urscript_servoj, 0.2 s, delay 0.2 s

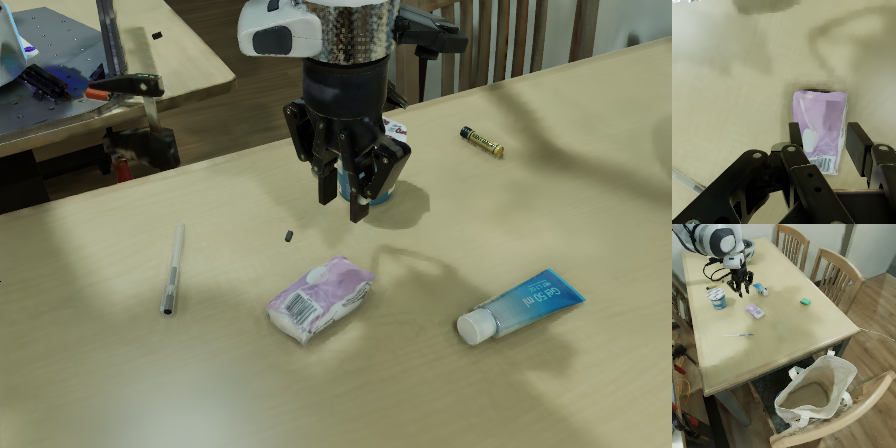R joints 19 30 9 -118 -8 147 108, 524 279 110, 0 0 -100, 96 28 0, 38. Camera 956 9 520, -65 39 -66, 52 86 0
servoj([0.3280, 0.5218, 0.1612, -2.0513, -0.1436, 2.5670, 1.8922])
rq_move(146)

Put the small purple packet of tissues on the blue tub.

servoj([0.2798, 0.5401, 0.1493, -2.0192, -0.1212, 2.5474, 1.8722])
rq_move(0)
